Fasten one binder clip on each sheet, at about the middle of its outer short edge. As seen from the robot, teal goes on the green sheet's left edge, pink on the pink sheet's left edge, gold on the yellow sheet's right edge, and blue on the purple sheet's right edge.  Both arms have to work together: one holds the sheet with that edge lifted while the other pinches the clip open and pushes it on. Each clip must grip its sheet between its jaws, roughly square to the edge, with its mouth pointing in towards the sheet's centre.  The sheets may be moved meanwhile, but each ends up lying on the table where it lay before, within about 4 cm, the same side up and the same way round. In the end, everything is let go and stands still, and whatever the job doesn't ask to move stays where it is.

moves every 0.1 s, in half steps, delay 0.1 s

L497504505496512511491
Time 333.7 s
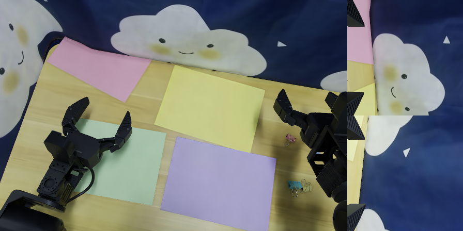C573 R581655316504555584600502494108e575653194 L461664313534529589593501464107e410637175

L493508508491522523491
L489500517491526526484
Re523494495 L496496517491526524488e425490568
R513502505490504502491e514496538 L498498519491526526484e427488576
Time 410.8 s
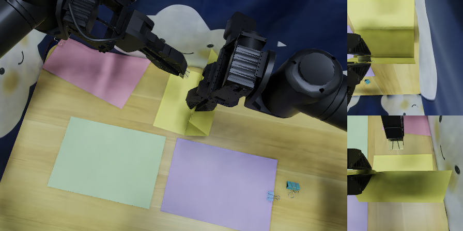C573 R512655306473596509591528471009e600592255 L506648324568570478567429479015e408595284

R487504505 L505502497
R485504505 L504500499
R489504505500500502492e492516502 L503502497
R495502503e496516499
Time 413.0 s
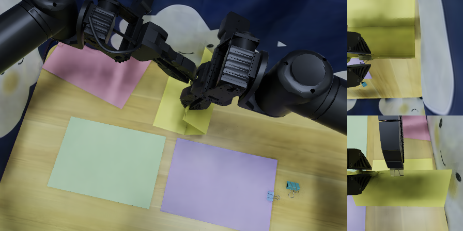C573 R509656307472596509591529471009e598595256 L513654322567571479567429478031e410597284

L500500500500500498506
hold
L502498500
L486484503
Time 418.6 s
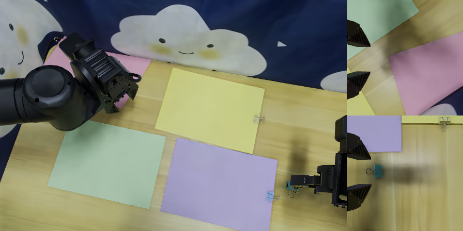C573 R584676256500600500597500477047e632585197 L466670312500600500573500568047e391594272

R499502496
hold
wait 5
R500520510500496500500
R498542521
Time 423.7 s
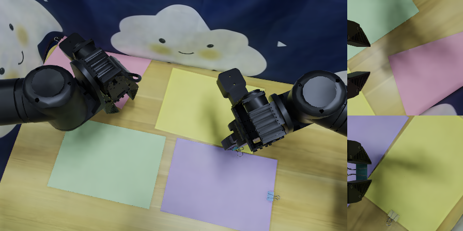C573 R539678287500600500591500541030e604591252 L466670312500600500573500568047e391594272

R441506540500478500490
R439508540502478500490
R441512540502478500490e426516537
R443518537500478500490e423518533
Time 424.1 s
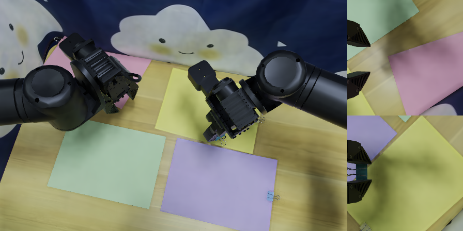C573 R528680296501600501583499556030e590592261 L466670312500600500573500568047e391594272

R440524534498480500490
R443532531500480500490
R447538528500482500490
R463542516498490500490
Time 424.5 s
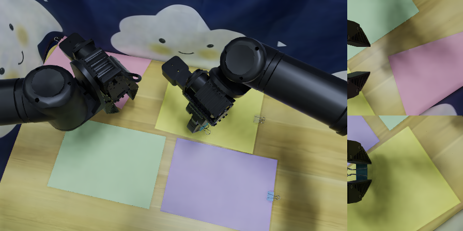C573 R516687303500600500573499568030e575596266 L466670312500600500573500568047e391594272

R474540510
R488534503
R492528500e488498503
R496516499500500500519e495488503
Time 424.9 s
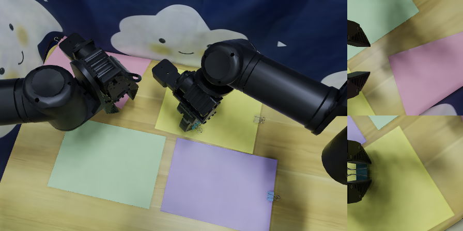C573 R513692304499600499573501568030e570598266 L466670312500600500573500568047e391594272

R503504503502500498519
R502504500500500498515
R500502500500500500506
R503474495
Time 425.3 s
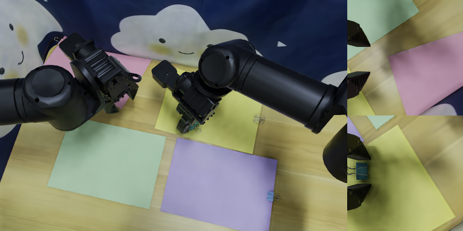C573 R514693304500600500573500568046e571596267 L466670312500600500573500568047e392594272

R507444492
R516432488502512508500 L521502495
R524436480501522516500 L543504491
R525462482500518510500 L535504490
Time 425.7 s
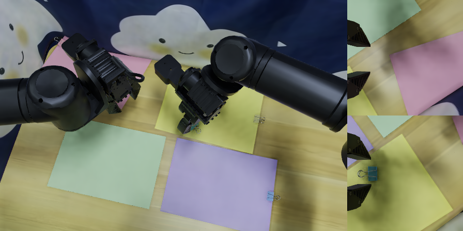C573 R516681300495600500578504562046e580593265 L471670311500600500573499569047e394594274

R526468478501520512500 L537506490
R529466463502526518500 L549506489
R548470457500530520500 L560506485
R544474447498530521500 L558506485
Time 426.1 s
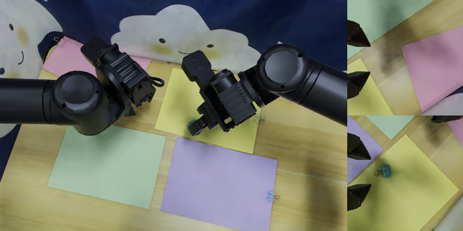C573 R524673293482598503588515545046e601592253 L482671309500600500573500569047e405596281

R544474449500530520500 L560504485
R544474449500530520500 L561504487
R541470452500530520500 L561504489
R537468455500528520500 L559506487
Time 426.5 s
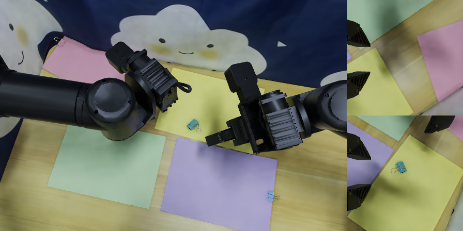C573 R531668285471595509593526528046e615593240 L494671307500600500573500568047e415598286

R521480473499516513500 L559506487
R508496490498506502500 L557508488
L533506493
L527506494
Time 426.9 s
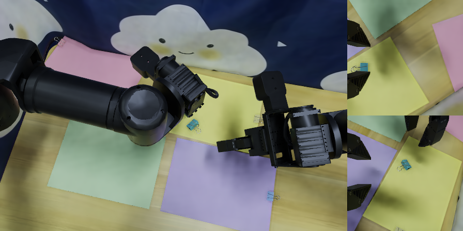C573 R534665282467594511593530521046e622592231 L504672304501600500573500568047e426599289

L531508493
L535508490
L521506495
L516508499
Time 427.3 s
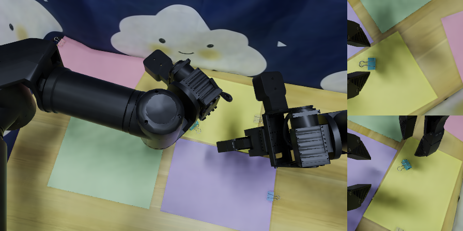C573 R534665282467594511593530521046e622593231 L511673303500600500573500568047e433601290

L514510497
L514512497
L512510497
L510510498
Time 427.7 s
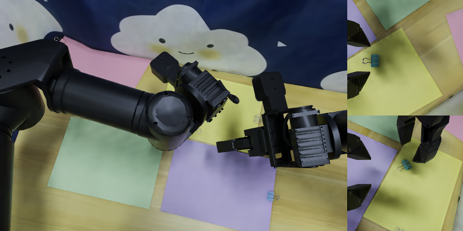C573 R534665282467594511593530521046e622593231 L514674302500600500573500568047e436601290

L512510497
L510510498
L506506499
hold
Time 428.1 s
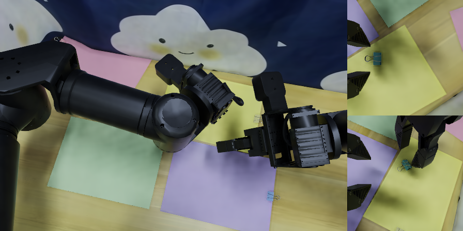C573 R534665282467594511593531521046e622593231 L516675302500600500573500568047e438602290

hold
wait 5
L492522508
L485544514
L484560510
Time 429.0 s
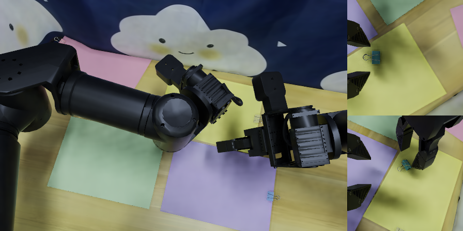C573 R534665282467594511593531521046e622593231 L514681304501600500573499568047e437605289

L491562504
L494552499
L496544499
R492504508500512510500 L500530500
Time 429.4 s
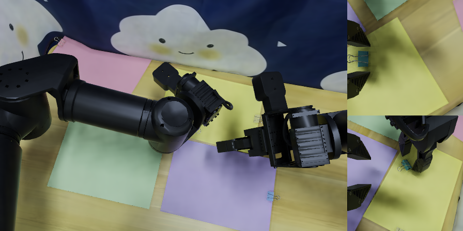C573 R534665282467594511593531521046e622593230 L513690304500600500573500569047e436609288

R485508516500526518500 L500524498
R487512517500530518500 L500510500500502500474
R485510516500530518500 L500504498500502500474
R485508516500530520500 L500500500500500500480
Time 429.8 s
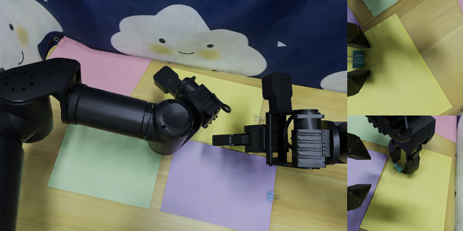C573 R530666286457588519590543502046e624596225 L513693304500600500573500568029e436611287

R485510516500530520500 L500500500500500500492
R485510518500532520500 L500500500500500500492
R485510516500530520500 L500498500500500500492
R485512514500530520500 L500482500495500495490
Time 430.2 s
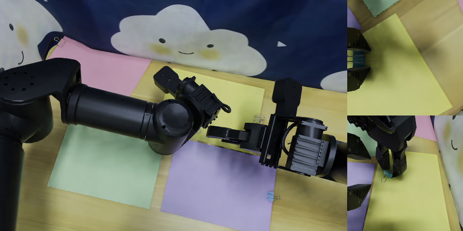C573 R526668290449581530581557483046e625599221 L513693304500600500573500568029e435610287

R485512514500530518500 L500464502490500490490
R484514512498530519500 L500456508484498483490
R484516512498528521500 L500458510479500478490e445516483
R486514503499516513500e495528487 L498474511486498485490e464524483
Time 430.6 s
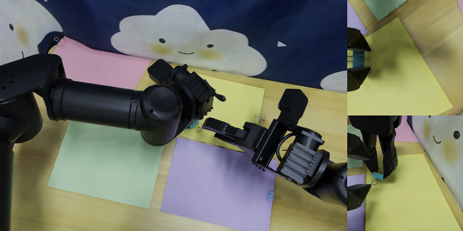C573 R523669295446573543566568467046e625604217 L513686304510599488574500567029e429610286

R490512500500514508500e494528489 L497482507489498488490
R490506508501518512500 L498480502487500488490
R487508505501516512500 L494480511489498488490
R491508504500510508500 L497484507492500490490e484522485
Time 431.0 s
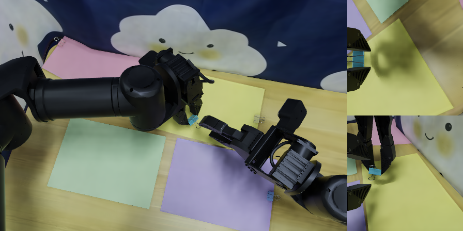C573 R521671297447569549556572459046e623608216 L512683305518596480573500568029e423613284

R490508502500510508500 L499492504495500495490e493526487
R493510506500516510500
R488512503501516512500
R488512501500512510500 L502496500
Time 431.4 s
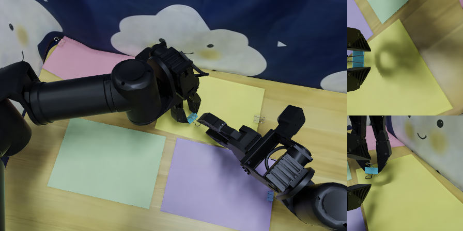C573 R520672298447565555546576455046e622612215 L512682306520596478573500568029e422615282

R494508499499506504500
R495502497
hold
hold
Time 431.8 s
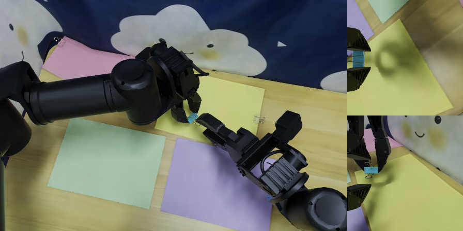C573 R519673298447564556544577453046e620614216 L512681306520596478573500568029e422615282

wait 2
R490508508 L500500500500500500508
R480514519
R480520523
R485520524
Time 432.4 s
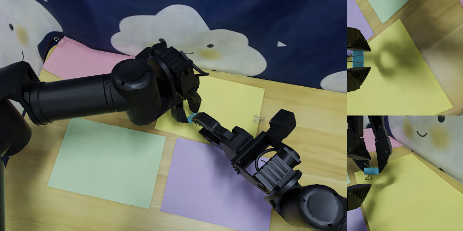C573 R515676301447564556544577453046e618617218 L512681306520596478573500568030e422616282

R491514516
R494506511 Le501512496
R500502508502500500486 Le503512493
R501498506502500500486
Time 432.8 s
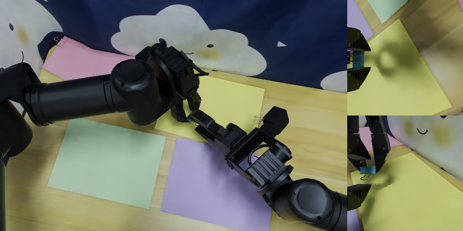C573 R514678302447564556544577453044e616618220 L512681306520595478573500568030e422616282

R501498504502500500482
R501500504500500500489
R501500504500500500485
R501498504500500500487
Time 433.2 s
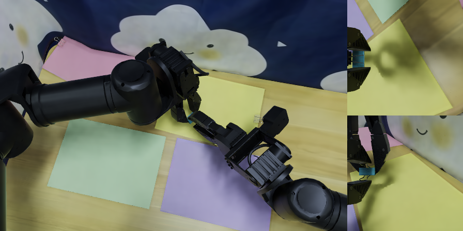C573 R514678302447564556544577453030e616618220 L511682306520596479573500568030e422617282

R500498502500500500489
R502502502500500500494
R502504500 L502498500500500500517
R502502500 L502498500500500500517
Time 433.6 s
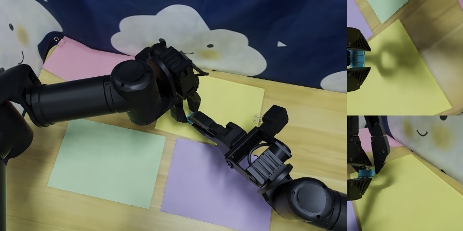C573 R514677303447564556544577453022e616618220 L512681306520596478573500568037e422617282

R502502500 L500500500500500500513
L498502502500498500506
R512488487 L485494516
R522474477 L473484526
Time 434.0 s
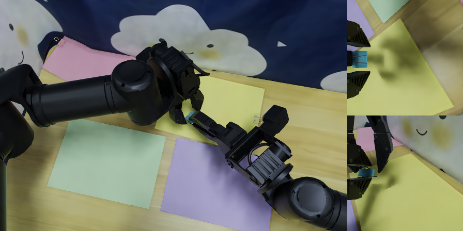C573 R515677302447564556544577453021e618617219 L511681306520595478574500568046e421616282

R517454467500496498500 L460480525502502502491
R508440463497490497500 L458480515502504502491
R502436471499488496500 L461486507502504500493
R489436478501486494500 L461490500504508499487
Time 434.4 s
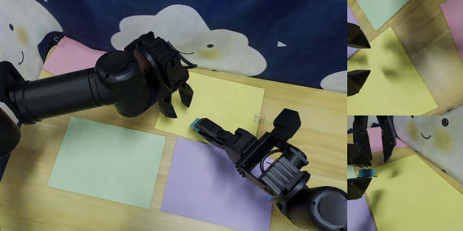C573 R517668295446567551548575454021e621612217 L503678309519596478575500566039e415614280

R474436475498482492500e501490512 L459492493504510501489
R464430477499480494500e495494522 L459494489502510502492
R473448488502486498500 L474498491502508502500
R466454487501486496500 L467498491502508502500
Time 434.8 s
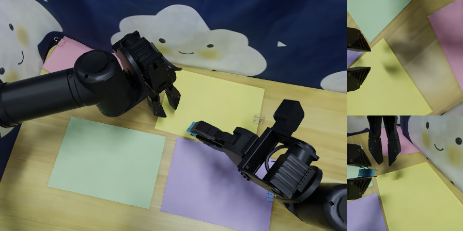C573 R512657289444571543558570458021e621609221 L495676308517596479580499560029e406611277

R454454479496482493500 L455498483504512501500
R451450484499482496500 L456500485504510501500
R452456486501482496500 L455498483504512501500
R444462480499480494500 L444498480506516501500
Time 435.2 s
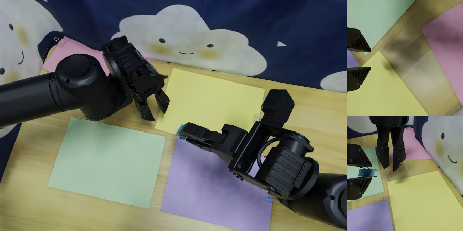C573 R503649285443575533566566464021e616609230 L485676304515597481585497552029e398609273

R434464480498478492500 L437498475507518503500
R432468480498480492500 L437498473505518503500
R429474477496480493500e437514565 L439500473504518501500
R431480474496478493500e434512562 L437502473506516501500
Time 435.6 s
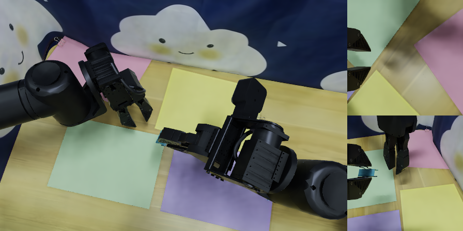C573 R490645280444580522575560472021e605610243 L473675299511598483591496541029e388604265

R429476477497478495500 L436502471507516503500
R431474476498480492500 L438502469505516503500
R437472475498480492500 L440502468505518503500
R443468472496480493500 L438504469507518503500
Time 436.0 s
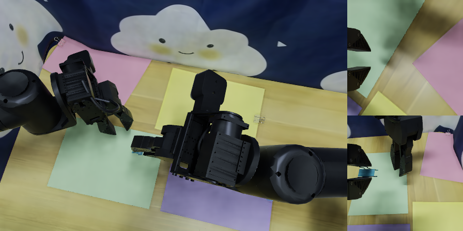C573 R479641275446583513581556481021e595610252 L461675294508599486595496530029e380598257

R468478486499488496500e470466533 L438504469505516503500
R487488499e497470515 L437504467505516503500
R503500505 L438504469504518501500
L437506467504518501500
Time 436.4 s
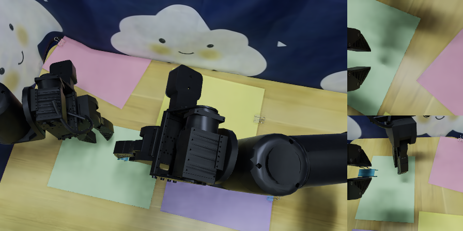C573 R475638273446584510582554485021e590606257 L449675287506599489598496517029e373591246

L438506469505516503500
L437506465505516503500
Re503484503 L437508465505516503500
Re503484505 L437508465505516503500
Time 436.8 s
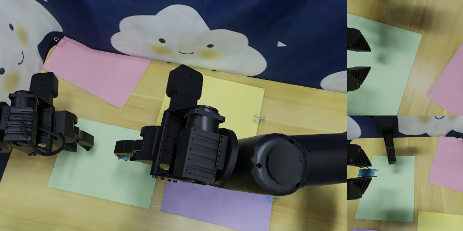C573 R475638273446584510582555485021e590605257 L435676280503600494600497503029e369582234

L439508466505518503500
L439508466505516503500
L464506477500508502500
L471506480500508502500
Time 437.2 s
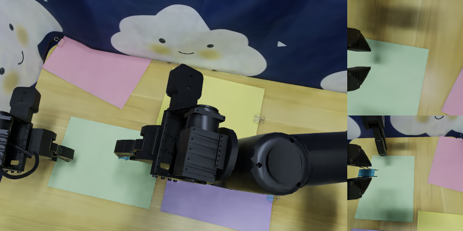C573 R475638273446584510583554485021e591604257 L425677275501600496600498493029e368576225

L467508481502510500500
L463508481502508502500e502470473
L475504489502506502500e503476485
L481506488502506502500
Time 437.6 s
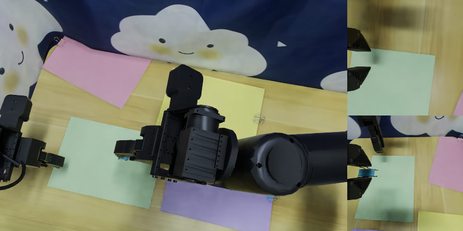C573 R475638273446584510582554485021e591604257 L419678272501600498599499487029e368572221

L483510489
L485510489500504500500
L488508490500506500500
L486508493
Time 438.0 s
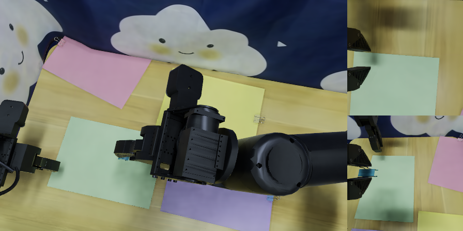C573 R475638273446584510582554485021e591604258 L417680270501600499599499483029e368571220

L487508495502502502500
L487508495502504502500
L493504495
L497502497
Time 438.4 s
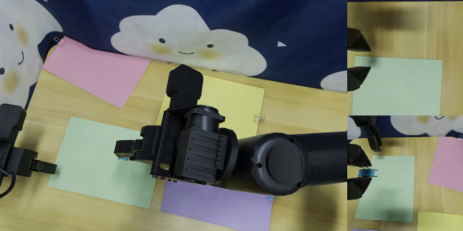C573 R475638273446584510582554485021e591604258 L415681269500600500598500481029e368570218

hold
hold
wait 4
L500522500500502500500
L500546500500506500500
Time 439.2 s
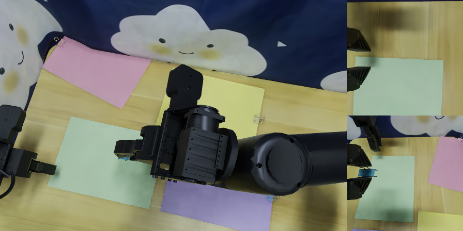C573 R475638273446584510582554485021e591604258 L414683270500600501598500481029e368571219

L501550494498506498500
L498544492
L499532494
L501524494
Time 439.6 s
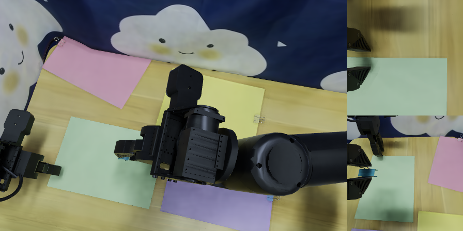C573 R475638273446584510582554485021e591604258 L415691270500600500598500478029e367574222

L499514496498500500471
L500506498498500500471
L500502498500500500481
L500502498500500500492
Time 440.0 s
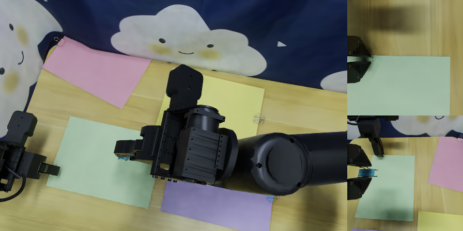C573 R475638273446584510582554485021e591604258 L415693270500600500598500478009e367575223

L499502496498500500492
L499500496498500500492
L504472499499500496492
L508444500498500492492
